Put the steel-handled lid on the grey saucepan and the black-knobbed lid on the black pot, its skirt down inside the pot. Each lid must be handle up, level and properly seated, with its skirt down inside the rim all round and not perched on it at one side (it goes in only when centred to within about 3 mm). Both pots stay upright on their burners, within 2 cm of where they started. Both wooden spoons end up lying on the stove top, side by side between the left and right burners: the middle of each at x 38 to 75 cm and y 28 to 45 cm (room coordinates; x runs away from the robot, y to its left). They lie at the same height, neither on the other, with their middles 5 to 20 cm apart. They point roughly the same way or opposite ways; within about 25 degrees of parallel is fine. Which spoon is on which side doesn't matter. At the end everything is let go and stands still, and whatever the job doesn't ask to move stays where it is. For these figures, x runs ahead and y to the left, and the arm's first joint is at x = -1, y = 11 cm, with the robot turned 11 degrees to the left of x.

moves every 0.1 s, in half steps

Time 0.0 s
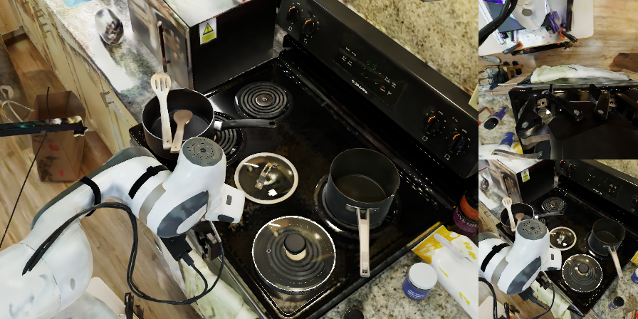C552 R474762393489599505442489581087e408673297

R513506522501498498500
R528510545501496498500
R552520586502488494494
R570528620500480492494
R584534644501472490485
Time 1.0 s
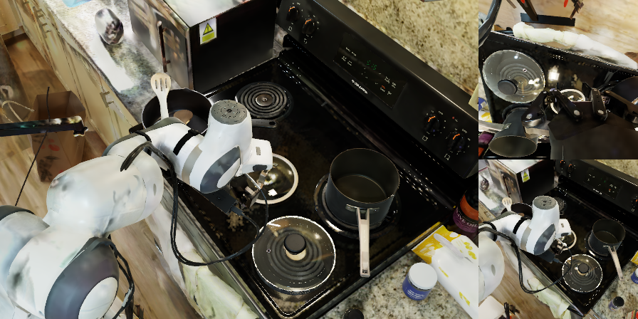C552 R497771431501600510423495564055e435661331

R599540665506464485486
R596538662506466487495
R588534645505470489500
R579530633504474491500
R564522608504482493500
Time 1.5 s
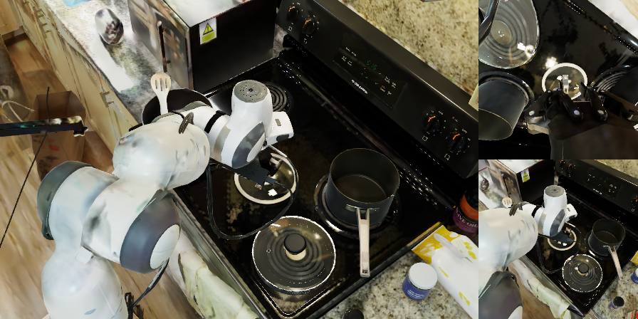C552 R512778455506599514413498550045e452665351

R551516588502486494500
R534506559502490494500
R521500537501494496500
R513496520501496496500
R509492513
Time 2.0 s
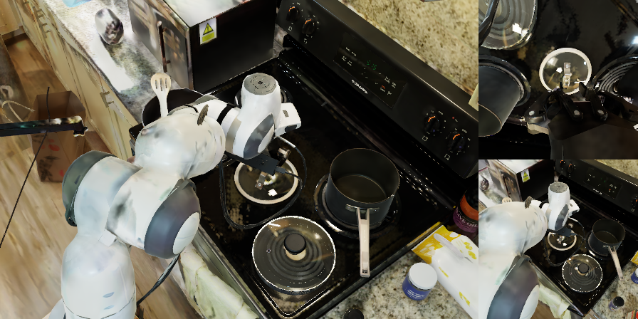C552 R516780464507599515412499547045e458668358

R508492508
R506494508
R505496505
R503498503
hold
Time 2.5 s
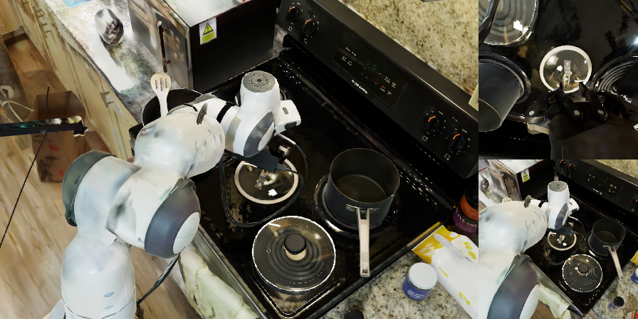C552 R517779465508598516411500546045e458669359

hold
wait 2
R504522499
R504546499
R506558502
R504562501
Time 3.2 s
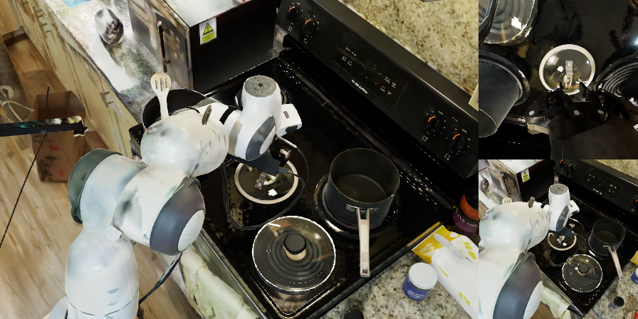C552 R518785465508599515411500546045e460670361

R502552499
R501538498
R499524498
R497514497
R497508497
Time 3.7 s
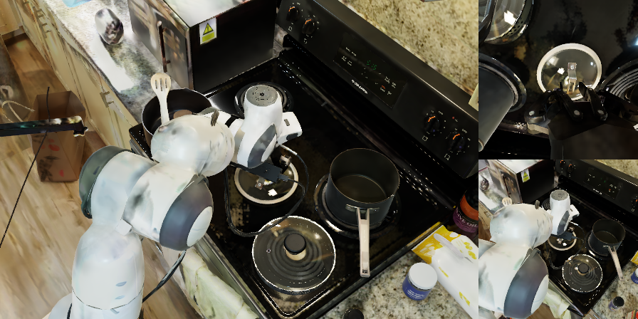C552 R519791466508599515411500545045e463672364

R497504495
R497502495
R498500493
R498500493
R497500495
R497500495
R496500493
R496500493
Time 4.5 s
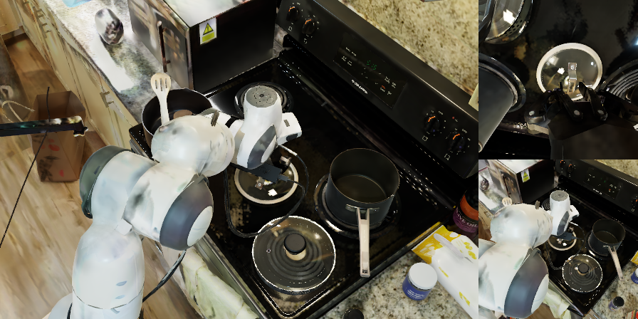C552 R519792466508598516411500545045e463672364

R495498495
R497496495
R497494497
R499494498
R499494498
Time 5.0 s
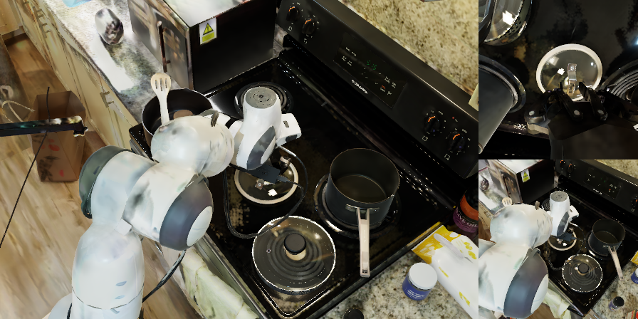C552 R518792466508598516411500546045e463672364

R499496496
R499498498
hold
hold
hold
hold
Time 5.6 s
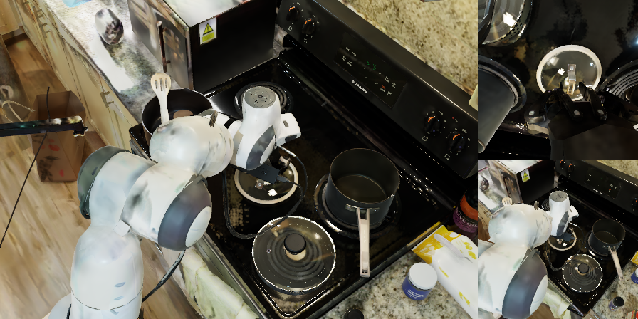C552 R518792465508598516411500546045e462672363

R500500500500498500460
R500500500500498500460
R500500500500498500460
R500500500500498500466
R500500500500498500476
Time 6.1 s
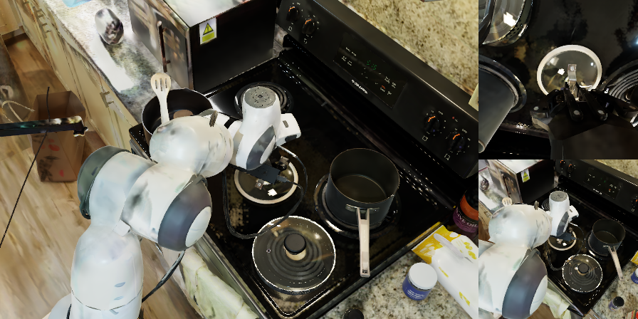C552 R518792465508598516411500546019e462672363

R500500500500500500481
R500474500500500500481
R501446498500500500481
R501396490
R501352482
R513318474
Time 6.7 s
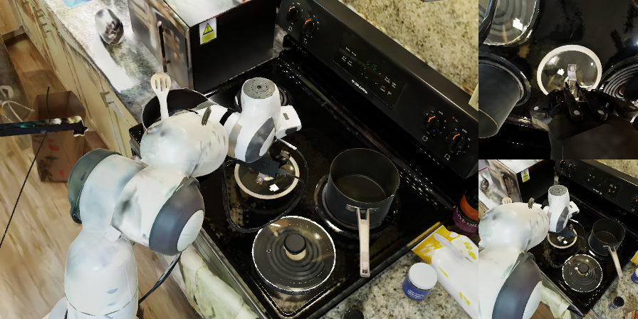C552 R518781464510598515411502546019e459669359

R523304469
R564330461
R602362459503496505490
R639412460502496507490
R662448466502496507490
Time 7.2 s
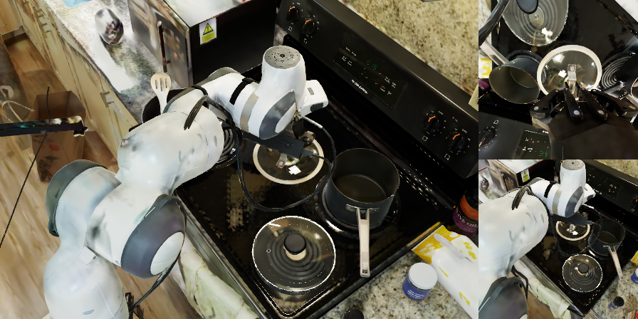C552 R533754454511598515412503547019e455665350

R674472476500496506490
R677484487502496507490
R673490496502494507490
R667492501504494507490
R643500507504494507490
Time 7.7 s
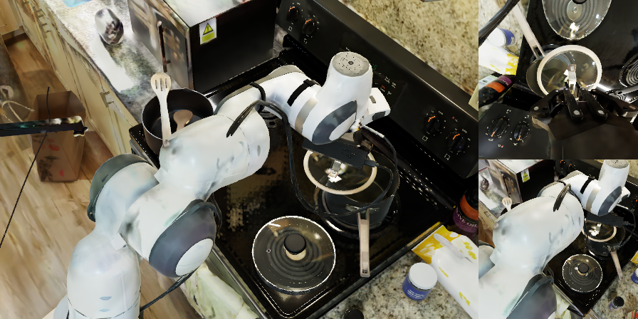C552 R564752444511598514412503547019e467670355

R621506511504494507490
R587516517504494507490
R560520522504494507490
R537520524505496505490
R523514523505496505490
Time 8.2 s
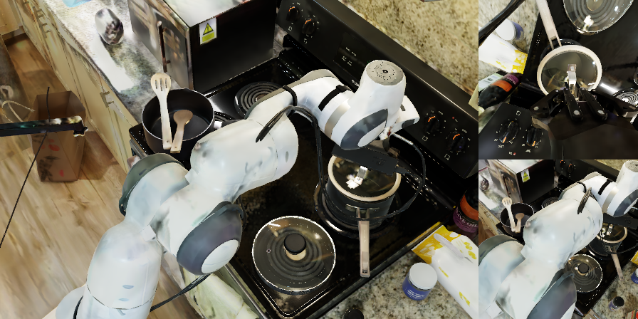C552 R577757443510599513412503547019e476676359

R515504521505496505490
R513496520505496503490
R511492520505496503490
R511492520505496503490
R512492518505496503490
R510494517505496503490
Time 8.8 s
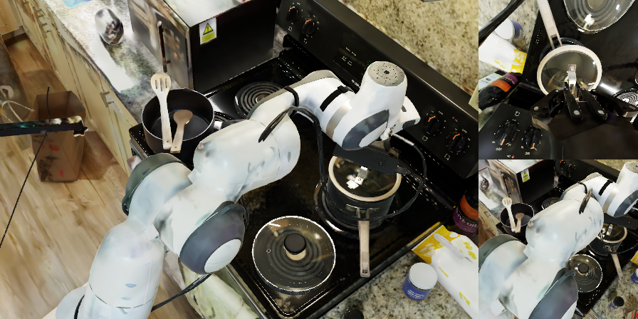C552 R577757444510599513412503547019e477677360

R510494515505496503490
R508496510
R507496506
R503496503
hold
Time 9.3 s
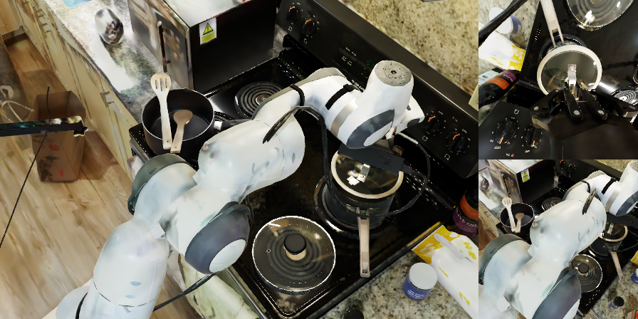C552 R579757446508598516411500545019e479679361

R496498501
R494500500
R496500499
R497500497
R497500497
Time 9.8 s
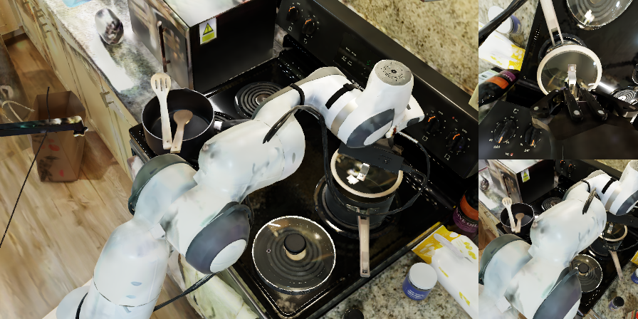C552 R579757446508598516411500545019e479679361

R497500497
R497500497
R497500497
R497508495
R498516493
R498520493
R499522496
R501522498
R503520503
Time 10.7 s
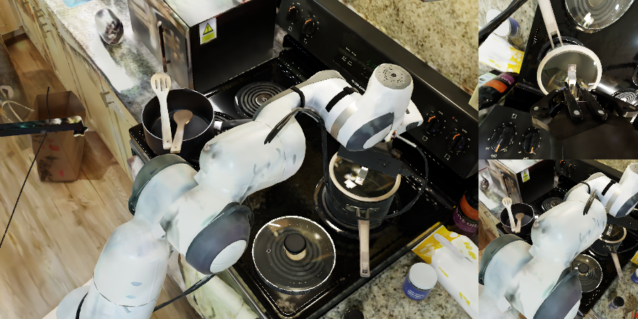C552 R578759445507599515411499545019e479679361

R505518503
R507518506
R507516506
R507514506
R507512506
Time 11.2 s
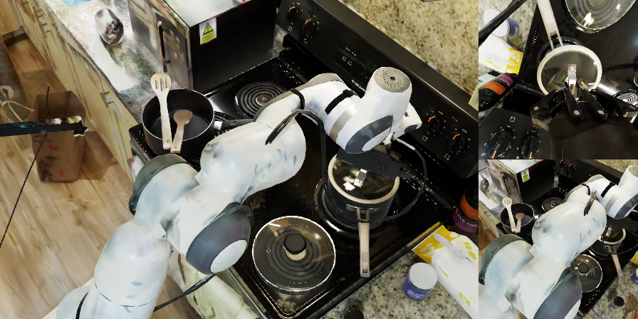C552 R578761445506599515411499545019e479679361

R507510504
R507508504
R507508504
R507508504
R507508504
R505508503
R503504503
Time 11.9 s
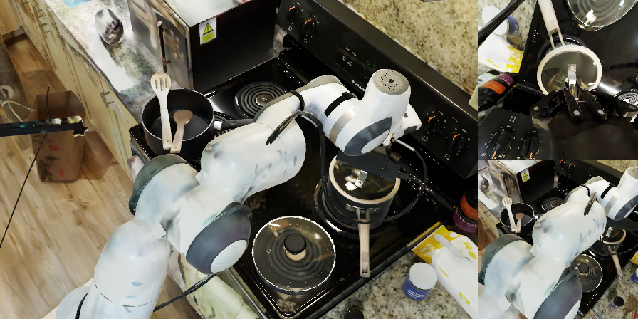C552 R578762445508598515411500546019e479679361

hold
hold
hold
hold
R500500500500500500523
R500500500500500500523
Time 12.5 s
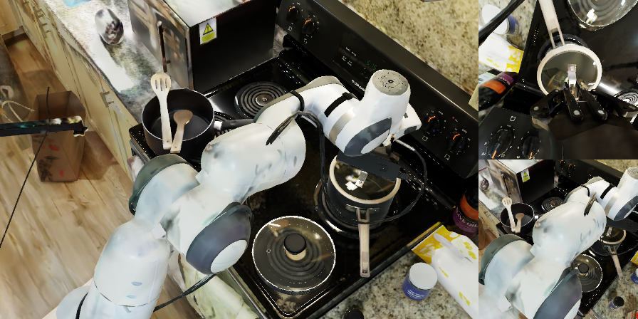C552 R579762445508598516411500546022e479679361

R500500500500500500523
R498502499499500502516
R496502499499500502507
hold
hold
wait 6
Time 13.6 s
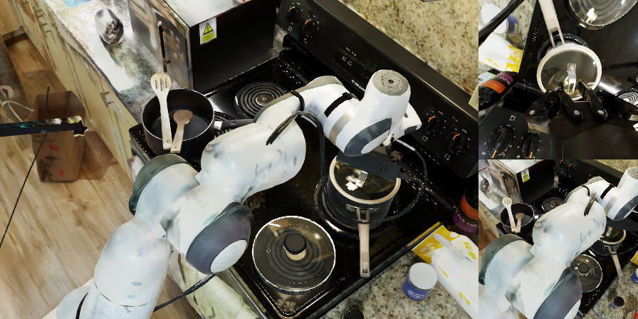C552 R579762446508598516411500546042e479679361

hold
hold
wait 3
R502472501
R500444500
R488396507500498500500
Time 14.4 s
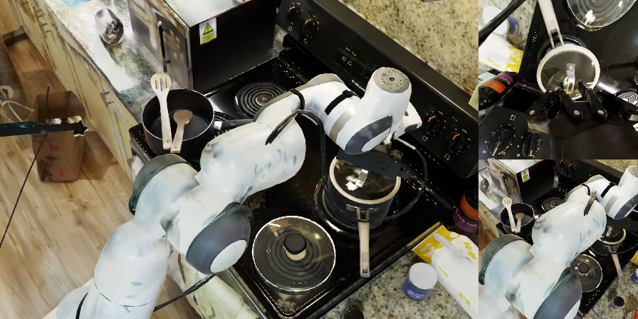C552 R578759445507598516411499545042e479679361

R476356512498496499500
R440348530498492499500
R410356544496488499500
R376404562494486498500
R357446570492486498500
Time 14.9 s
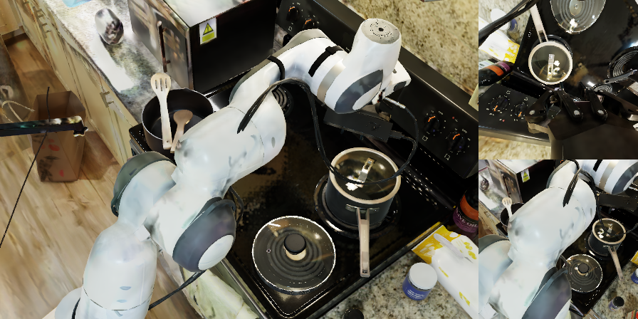C552 R563735453504599517407498537042e473675360

R351490572490486497500
R348518565488486497500
R348530557488486497504
R349532553489486495500
R351528554491486494505
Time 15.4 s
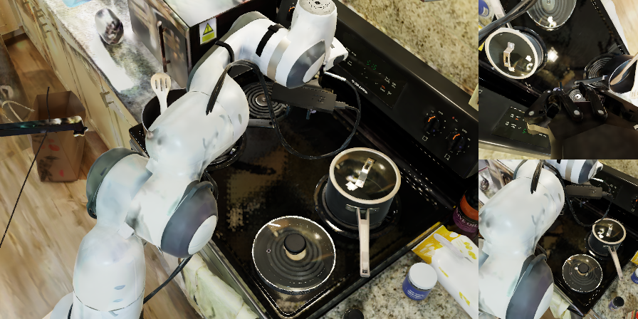C552 R532738469499599512403496522046e464672362

R353526556491484494500
R354524559492484492500
R357524562494484492500
R359526564494484490500
R360526566494484490500
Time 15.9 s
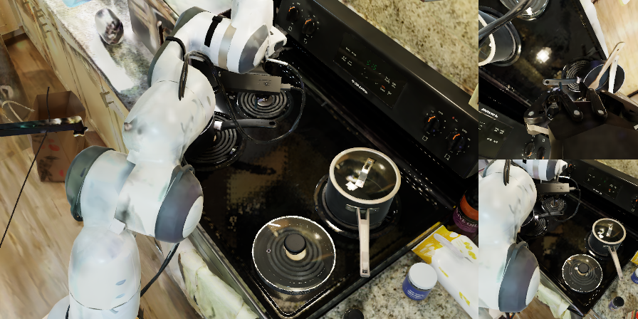C552 R503742481496600508400496508047e458671365

R361528571494484490500
R362532577494484492500
R364534582494486492500
R367532589494486492500
R368538591494488492505
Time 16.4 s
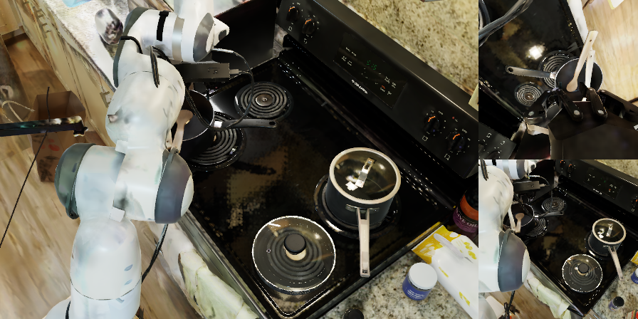C552 R472747492497600503400497493047e453674371

R370544594496488493505
R384566587495490495500
R397584582495492495500
R433592565498496493500
R463592552500500494500
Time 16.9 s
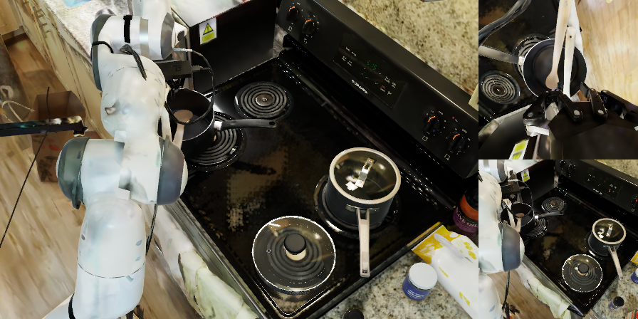C552 R446761504497600498402497481052e449683385

R491576541502504494500
R505558535504506493500
R513540530506508493500
R511528528506508493500
R510520523506508493500
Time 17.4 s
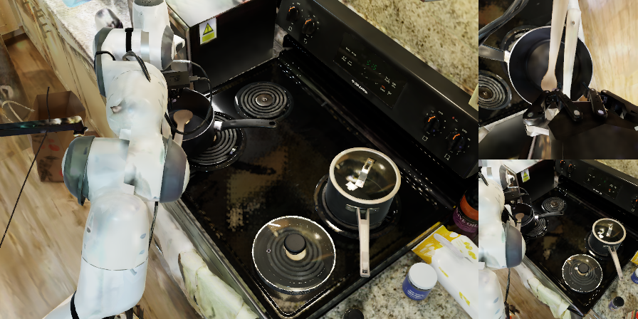C552 R444772506497600497402496480052e450688389

R511516521506508493500
R511512521506508491500
R511508520506508491500
R511508520506506491500
R512506518506506493500
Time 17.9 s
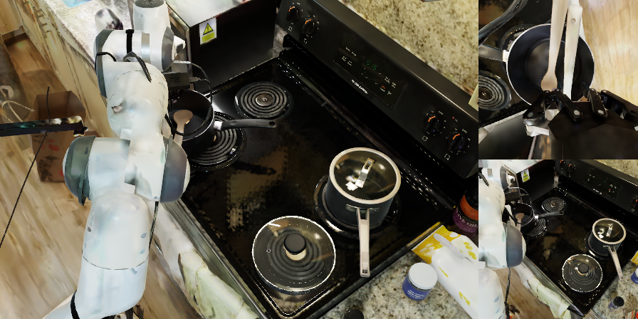C552 R444773507497600497402497481052e450688389

R510506517506506493500
R507506514504506493500
R504504509503504495500
R501502504
hold
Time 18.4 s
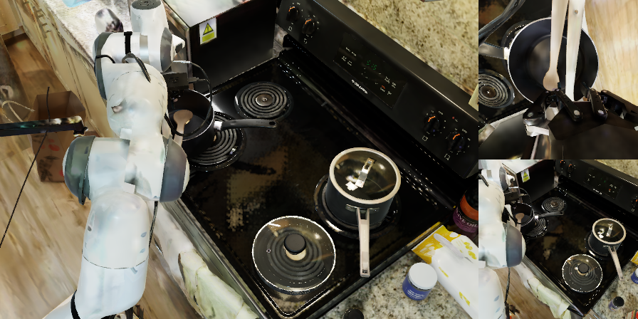C552 R445774509500600500401500483052e449689390

R504500499
R505500497
hold
hold
hold
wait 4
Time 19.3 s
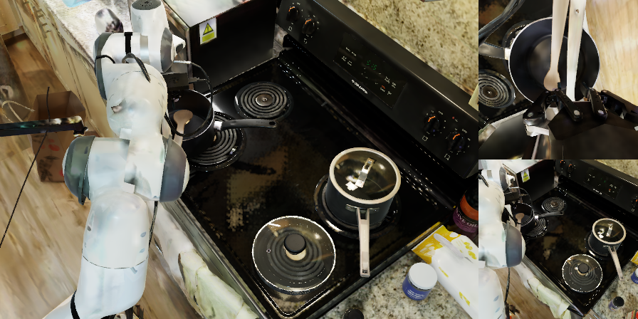C552 R446774509500600500401500483052e449689390

R501498498500500500460
R501498498500500500460
R501496498500500500460
R499498498500500500460
R499498498500500500469
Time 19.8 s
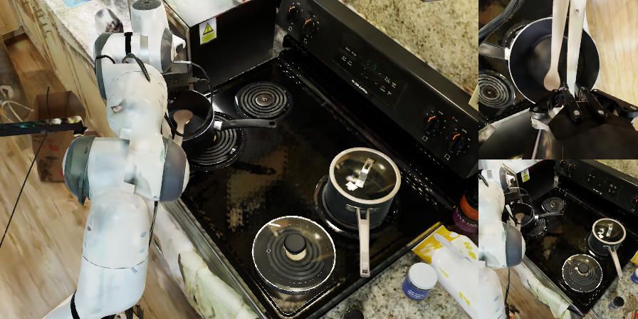C552 R446774509500600500401500483021e449689390

R499496498500500500478
R494478498500500500479
R488458499500500500480
R501428488499506502479
R517404475498512501490
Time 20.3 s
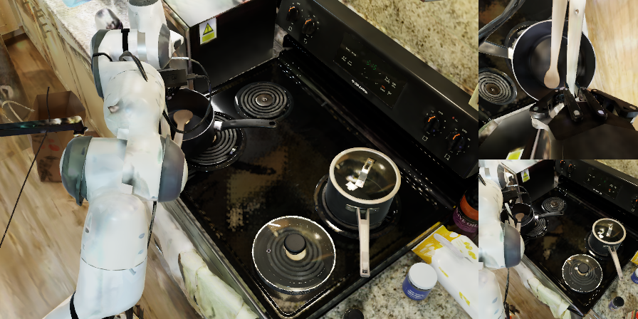C552 R445769509501600502401501484020e449686388

R562410446495524503490
R598426420495536505490
R629452398497546505490
R639472380495552505490
R640484371497556505490
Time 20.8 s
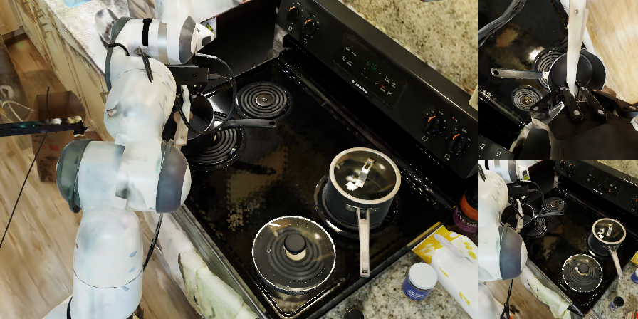C552 R468756496502600500400502507020e452677377

R630488375498558506490
R625490380501560504490
R620490383501562504490
R619490387501562504490
R620490391503560505490
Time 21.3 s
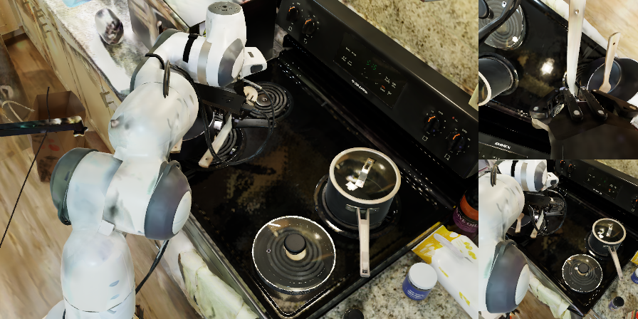C552 R496754473502600498411502545020e454670363

R620508399503558503490
R620526406503556503490
R591576437503552503490
R564620469503550505490
R517648513503538505490
